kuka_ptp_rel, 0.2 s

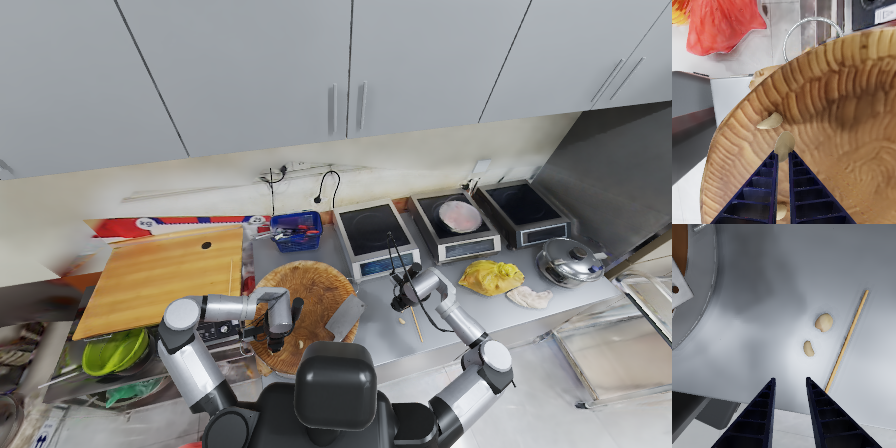R joints -68 -71 49 -93 -85 83 -82, 447 -275 176, 21 12 -97, 50 -87 0, 29. L joints 69 149 80 -125 101 79 -91, 277 217 179, -7 26 -96, 96 26 0, 11. Camera -41 -24 1239, 66 3 -75, 5 -100 1

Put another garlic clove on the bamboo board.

R: PTP_REL {A1 -0.06, A2 0.04, A3 0.03, A4 0.00, A5 0.00, A6 0.03, A7 0.01}
R: GRIP(30.9)
L: PTP_REL {A1 0.19, A2 0.18, A3 -0.04, A4 0.10, A5 -0.08, A6 -0.21, A7 0.01}
L: GRIP(0.0)
